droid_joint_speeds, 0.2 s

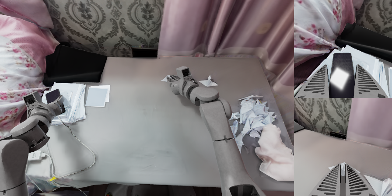R joints -29 -7 -11 -80 -2 -44 21, 740 -106 20, 73 33 -59, 41 -91 1, 12. L joints 53 14 -17 -116 -44 61 41, 573 480 54, 66 39 -64, 50 -87 -1, 84. Camera 236 -21 716, 48 5 -88, 3 -100 -4

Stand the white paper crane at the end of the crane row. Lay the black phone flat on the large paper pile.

[0.01, 0.00, 0.00, 0.02, 0.00, 0.02, 0.00, 0.90, 0.00, -0.01, 0.01, 0.00, 0.01, -0.01, 0.02, 0.27]
